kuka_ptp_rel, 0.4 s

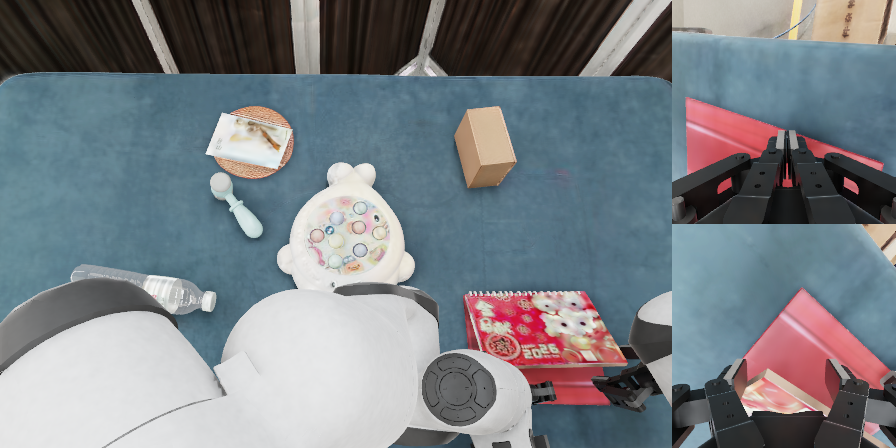R joints -36 -3 5 -162 30 157 33, 312 -429 73, 10 16 -98, -68 73 5, 60. L joints -34 37 -20 -130 40 192 38, 264 -296 25, 2 -50 -86, -16 85 -50, 1. Camera 228 -3 815, 37 0 -93, 4 -100 2

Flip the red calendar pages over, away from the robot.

R: PTP_REL {A1 0.98, A2 -0.47, A3 0.89, A4 2.37, A5 3.18, A6 -0.65, A7 8.59}
R: GRIP(59.9)
L: GRIP(0.2)
